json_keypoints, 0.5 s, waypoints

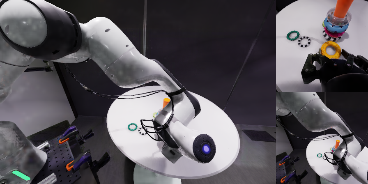R 582 -310 17, 45 54 -71, 77 -64 0, 88. Camera 196 -489 514, 60 64 -48, 73 -69 -1
{"arm": {"points": [527.9, -374.2, 102.2, 540.6, -275.0, 16.6, 623.6, -344.1, 17.0]}}

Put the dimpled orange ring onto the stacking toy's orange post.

{"arm": {"points": [527.7, -374.3, 100.8, 555.9, -287.7, 15.7, 608.0, -331.1, 15.7]}}
